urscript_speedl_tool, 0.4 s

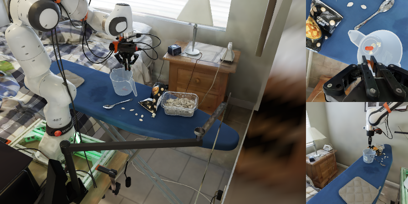R -138 758 1287, 1 100 -3, -98 2 17, 15. Camera 914, 0 61 79, 100 0 0

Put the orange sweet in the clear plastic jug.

speedl(in_tool([-0.008, 0.028, 0.168, 0.00, 0.00, 0.01]), a=5)
rq_move(255)
